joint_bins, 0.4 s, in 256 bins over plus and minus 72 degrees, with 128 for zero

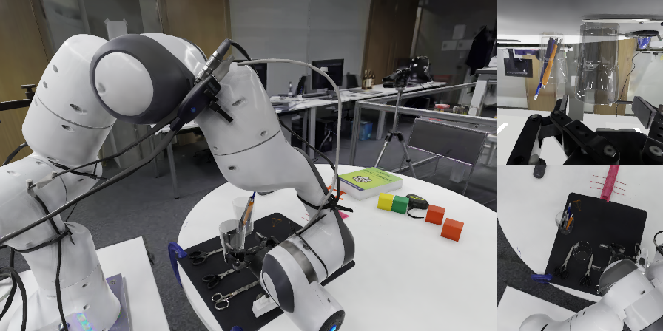R joints -38 41 4 -122 53 87 -165, 398 -4 105, -3 99 -10, -100 -3 0, 85. Camera 132 -586 579, 42 83 -37, 89 -46 -3

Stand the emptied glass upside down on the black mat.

128 128 128 128 128 128 128 254
